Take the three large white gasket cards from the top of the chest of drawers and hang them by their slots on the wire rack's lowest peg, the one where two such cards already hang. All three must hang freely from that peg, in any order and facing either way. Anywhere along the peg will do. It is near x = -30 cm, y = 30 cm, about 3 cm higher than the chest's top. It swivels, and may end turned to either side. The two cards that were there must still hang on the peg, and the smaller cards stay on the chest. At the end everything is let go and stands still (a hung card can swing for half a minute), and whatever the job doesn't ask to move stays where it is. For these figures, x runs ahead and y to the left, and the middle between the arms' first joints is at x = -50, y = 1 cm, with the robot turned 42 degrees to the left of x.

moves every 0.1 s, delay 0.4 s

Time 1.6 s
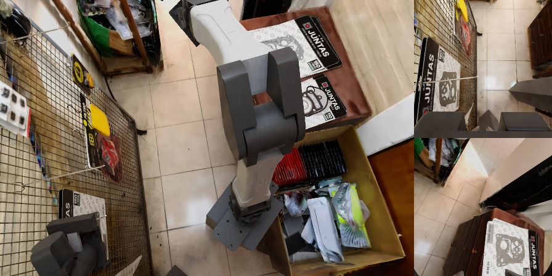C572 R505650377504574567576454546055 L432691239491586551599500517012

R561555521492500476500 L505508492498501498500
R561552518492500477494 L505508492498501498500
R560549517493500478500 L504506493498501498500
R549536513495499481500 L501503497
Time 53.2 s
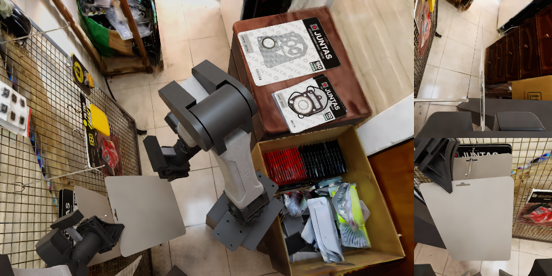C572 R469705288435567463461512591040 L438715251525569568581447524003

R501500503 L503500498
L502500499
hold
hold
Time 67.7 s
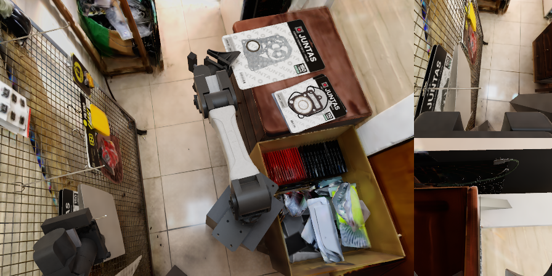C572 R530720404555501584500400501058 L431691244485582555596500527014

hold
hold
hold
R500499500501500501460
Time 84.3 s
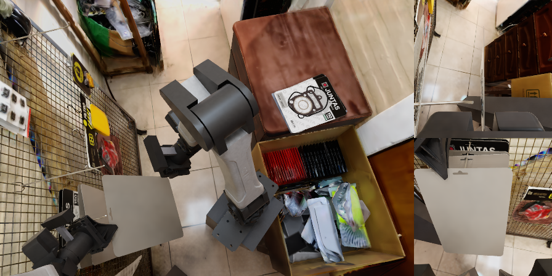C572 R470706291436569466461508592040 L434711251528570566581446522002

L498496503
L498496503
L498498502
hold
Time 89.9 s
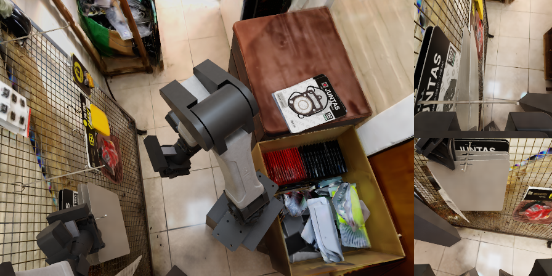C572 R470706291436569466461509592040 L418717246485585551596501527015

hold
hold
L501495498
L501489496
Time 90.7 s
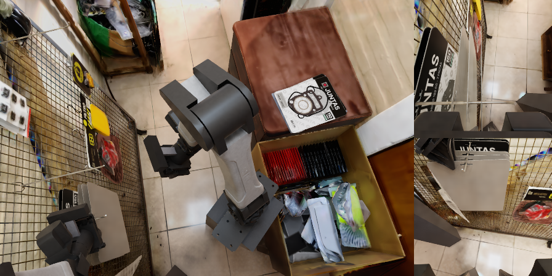C572 R470706291436569466461509592040 L419716246486584552596500526015

L524463485497499498533
L534466486496498497529
L534476487495498496527
L526486485494496496509
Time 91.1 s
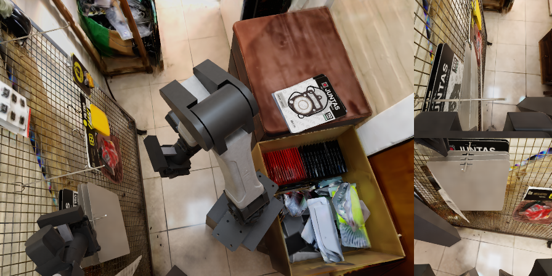C572 R470706291436569466461509592040 L419703246484581556597501526018

L513499483493494497507
L507507481492494497500
L504509484493495498500
L502508487494496499500
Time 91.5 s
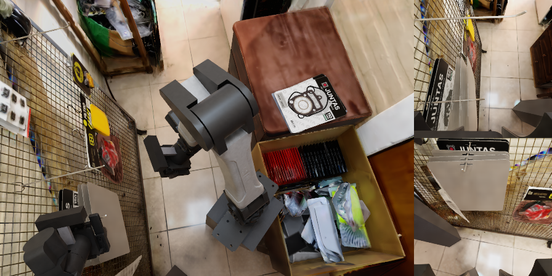C572 R470706291436569466461509592040 L428688248486578561598500521057

L501506490495497499500
L501505491496497499500
L501505492496497499500
L500504494497498500500
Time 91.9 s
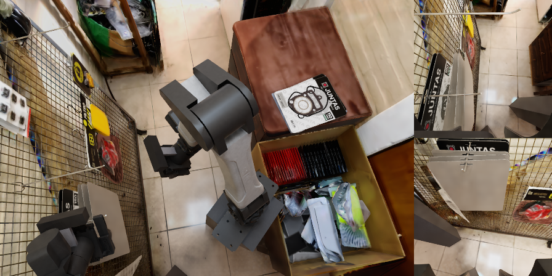C572 R470706291436569466461509592040 L430688245486580558597499524061

L500502497
L500501499
hold
hold
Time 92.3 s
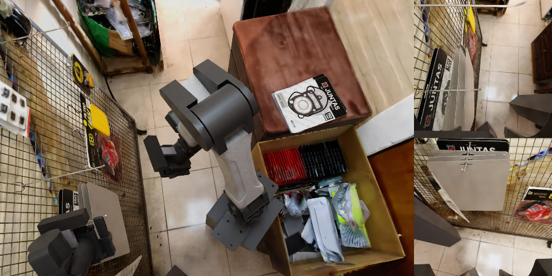C572 R470706291436569466461509592040 L430689244486582555597499526061

hold
hold
hold
hold
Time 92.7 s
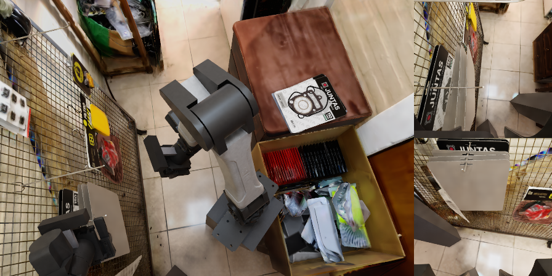C572 R470706291436569466461509592040 L430689243485583554596500527061

hold
hold
hold
hold
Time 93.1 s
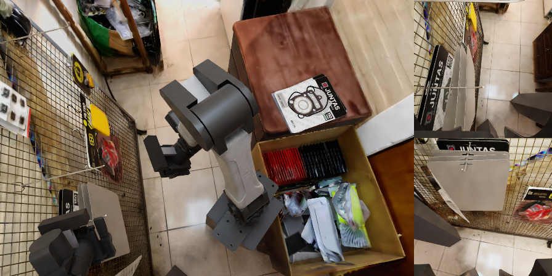C572 R470706291436569466461509592040 L430689243485583554596500527061

hold
hold
hold
hold
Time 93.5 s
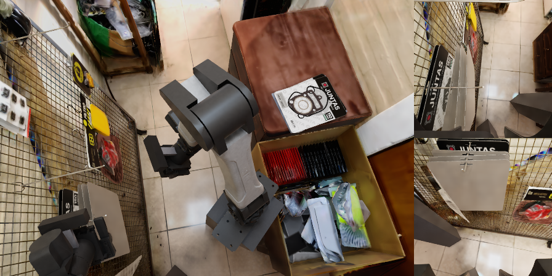C572 R470706291436569466461509592040 L430689243485583554596500527061

hold
hold
hold
hold
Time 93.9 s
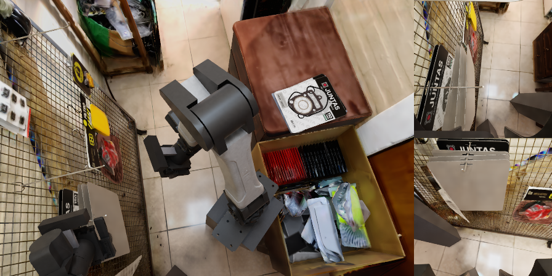C572 R470706291436569466461509592040 L430689243485583554596500527061

done
